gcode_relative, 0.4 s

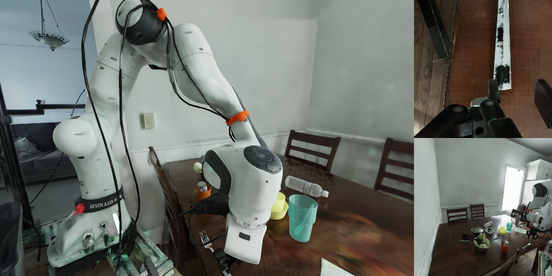R 189 -385 54, 8 25 -97, 96 -30 0, 35. Camera -115 -600 485, 70 69 -21, 70 -72 -3

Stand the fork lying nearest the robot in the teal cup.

G91 G1 X2.5 Y16.1 Z-19.3 A0.0 B0.0 C0.0 S34.0
